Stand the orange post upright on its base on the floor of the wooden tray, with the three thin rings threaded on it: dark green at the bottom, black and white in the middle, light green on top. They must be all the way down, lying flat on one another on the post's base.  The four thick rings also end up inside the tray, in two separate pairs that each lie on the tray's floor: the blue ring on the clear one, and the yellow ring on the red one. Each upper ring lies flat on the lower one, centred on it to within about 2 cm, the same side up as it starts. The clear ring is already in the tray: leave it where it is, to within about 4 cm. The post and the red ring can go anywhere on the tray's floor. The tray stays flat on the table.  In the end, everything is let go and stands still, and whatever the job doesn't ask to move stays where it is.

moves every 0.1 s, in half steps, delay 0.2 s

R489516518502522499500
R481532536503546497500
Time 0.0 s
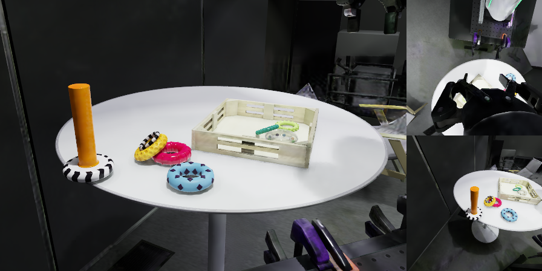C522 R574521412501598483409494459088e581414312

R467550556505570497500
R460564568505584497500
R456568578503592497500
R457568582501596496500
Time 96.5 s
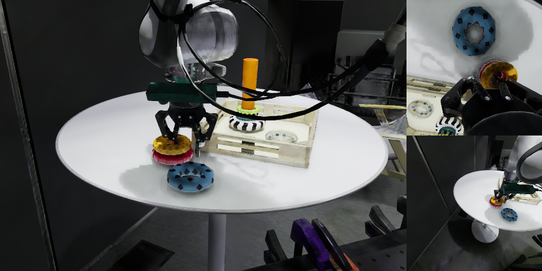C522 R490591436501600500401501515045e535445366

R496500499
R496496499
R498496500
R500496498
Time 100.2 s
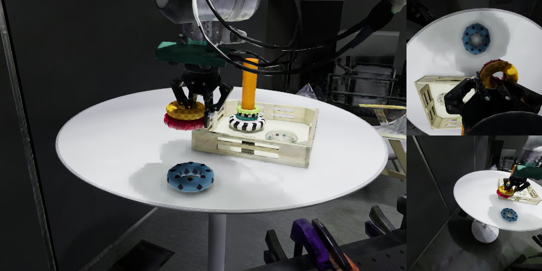C522 R501568436497600502407496537029e546430355

R557502545498532500490
R552510554498534500490
R555512569497538497490
R542514562499530498490
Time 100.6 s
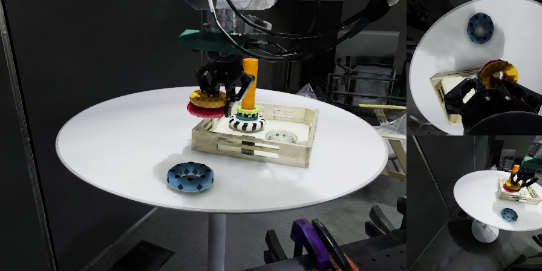C522 R511566441496600501414496550029e550429356

R539534567499530496490
R537554567500532494490
R535562565498532491490
R530576561500528492490
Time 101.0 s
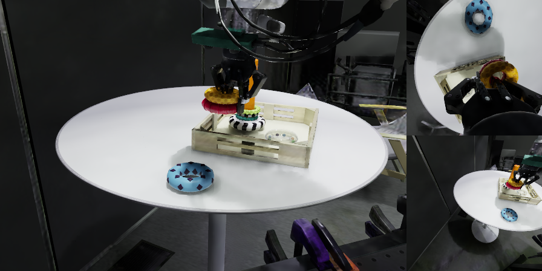C522 R519568448496600500421497561029e550431359

R523580555500524492490
R512564544501518494490
R505562538503514495490
R500556533505510497490
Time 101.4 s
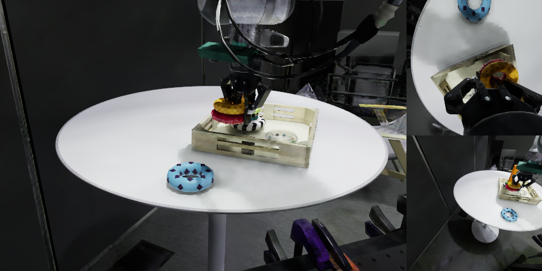C522 R523577452499600498428501569029e548436365

R498552531507508498490
R499546529507506498490
R497542528507506498490
R495536528507504498490
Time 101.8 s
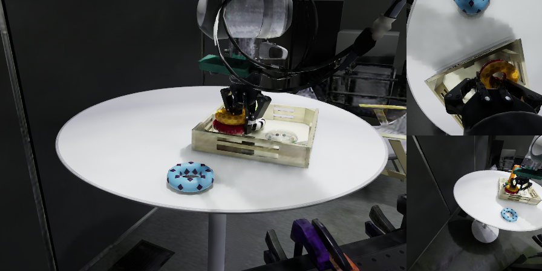C522 R524583453499600497429502571029e546440369

R493534527506504500490
R494530525506504500490
R496530526506504500490
R496532526506504500490
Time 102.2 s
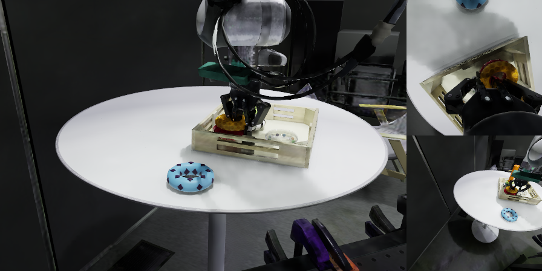C522 R524586453500600497429502571029e545442370

R496530526506504500490
R496526524506504500490
R496522524506504500490
R496518524506504500490
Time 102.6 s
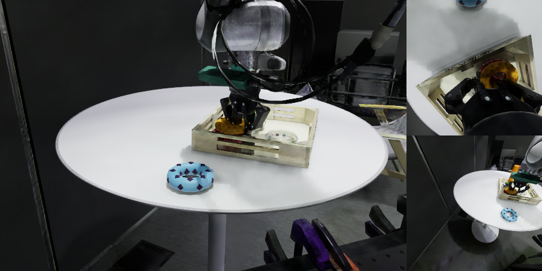C522 R524588453500600497430502571029e544443371

R496514524506502500490
R496514524506502500515
R496514524506502500515
R497514520506502500515
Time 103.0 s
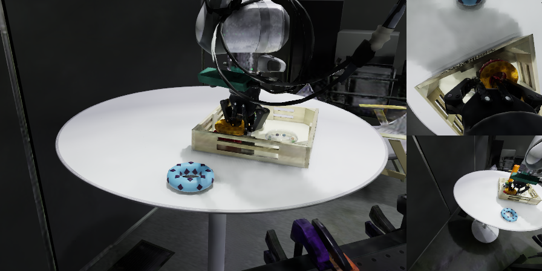C522 R523589453500600497430502571029e544444372

R499512514504502499509
R499508506
hold
hold
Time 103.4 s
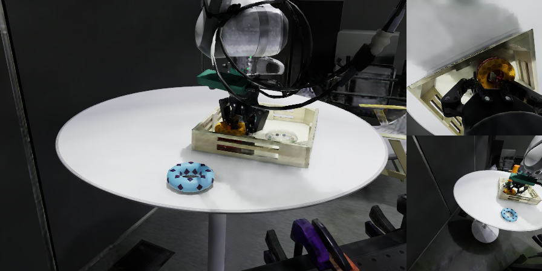C522 R523591456500600500430500571044e544446373

R500496498
R500496498
R500496498
R500496498
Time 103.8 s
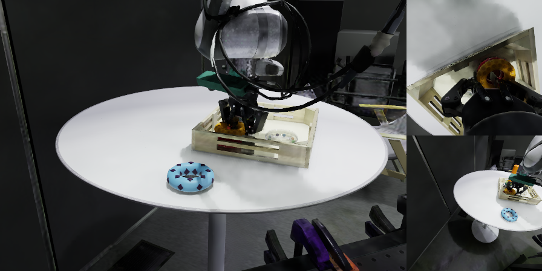C522 R523591456500600500431500572044e543446373

R500496498
R500496498
R500496498
R500496498
R500496498
R500496498
R500496498
R500496498
R501498496
R503498497
R503500497
R503500497
R503500497
R503488495
R503476495
R503464495
R503456495
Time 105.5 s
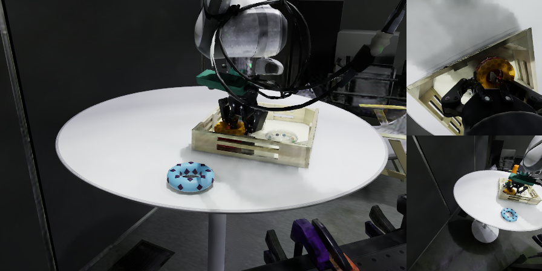C522 R523590457500600501430499572044e544445372

R504454493
R506454491
R501452486
R498450483495500497500
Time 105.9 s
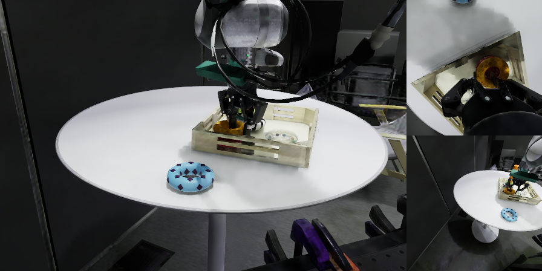C522 R522584457499600501430499572044e545442370

R474434465493498494500
R452416447491496494500
R424430415493498494500
R409450388
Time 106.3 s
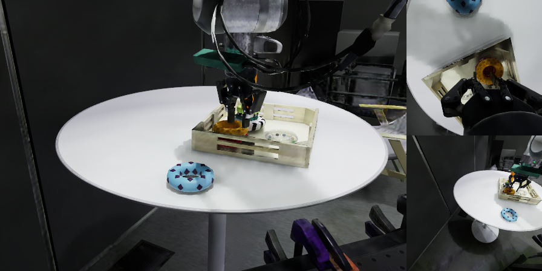C522 R519576455501600499430501571044e545438365

R405482369499500498500
R410506360500502500500
R415520363
R415526369506504501500
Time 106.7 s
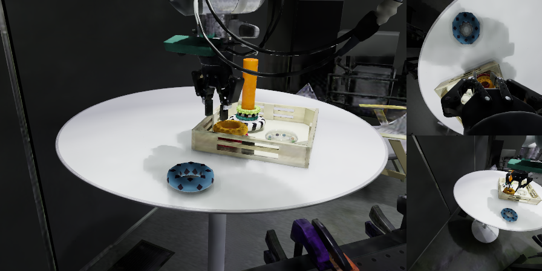C522 R501570435502600497429503571044e542432355

R425530388506504501500
R433534405507504504500
R457536440505502503500
R479540470
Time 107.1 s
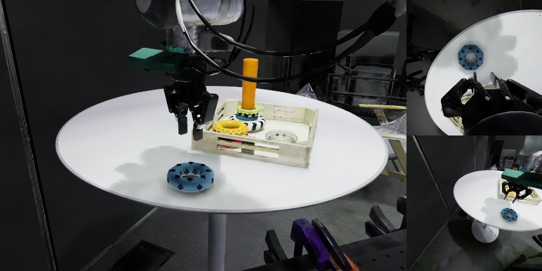C522 R490575419501600498430502571044e539431350

R494530492
R499522506
R498516510
R496512509
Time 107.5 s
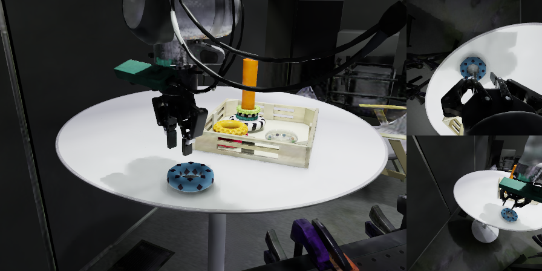C522 R488578414501600499430501571044e538431348

R496512509
R496512507
R497510505
R497506505
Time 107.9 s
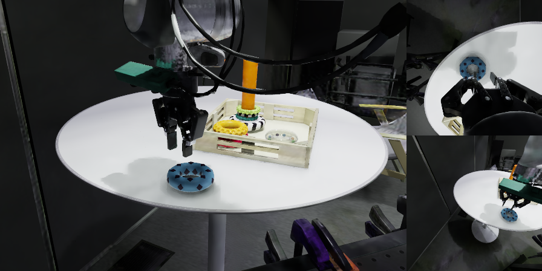C522 R487579414501600500430500572044e537431349

R495500505
R495498505
R495496503
R496498501
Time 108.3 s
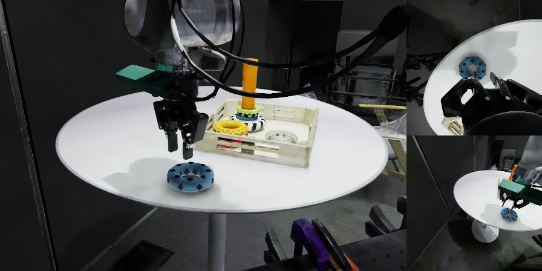C522 R487580415500600500431500572044e536432349

hold
hold
hold
hold
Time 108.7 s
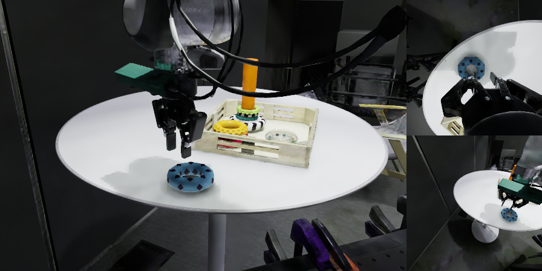C522 R487580415500600500431500572044e536432350

hold
R500516498
R500532498
R500542498
R500546502
R497542505
R496528507
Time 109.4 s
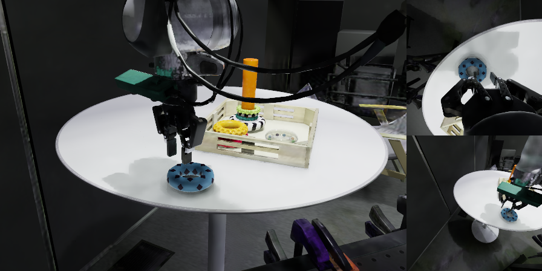C522 R487584414501600499431501572044e535434351

R496522507
R496518507
R496518507
R497514505
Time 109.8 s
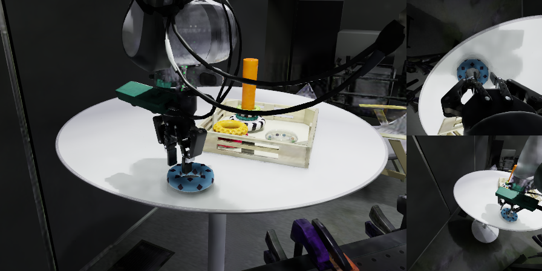C522 R487588414501600498431502572044e533437353

R497516505
R497516505
R497514505
R499510506
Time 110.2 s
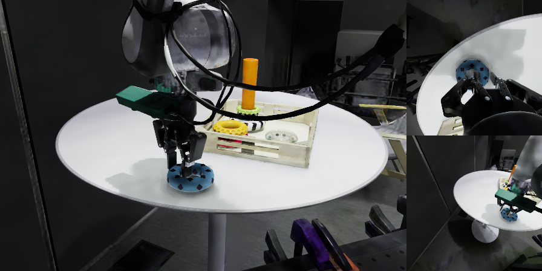C522 R487591414501600498431502572044e532438354

R498504508
R498502508
R497500505
R497500505
